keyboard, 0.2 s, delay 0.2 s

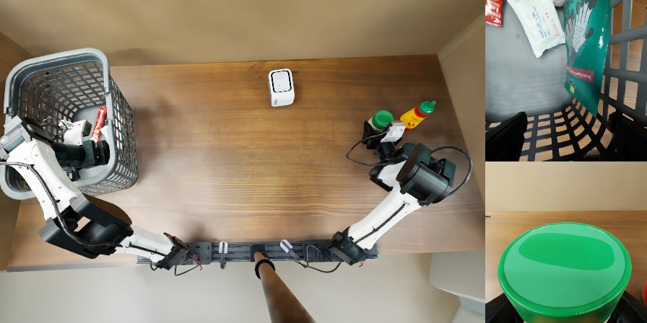R 495 874 414, -5 19 98, 100 1 5, 74. L -439 719 232, 17 95 25, 97 -21 15, 82. Camera 905, -1 96 29, 100 2 0

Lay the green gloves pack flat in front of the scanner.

R> r4 s13 z24 L> f11 w1
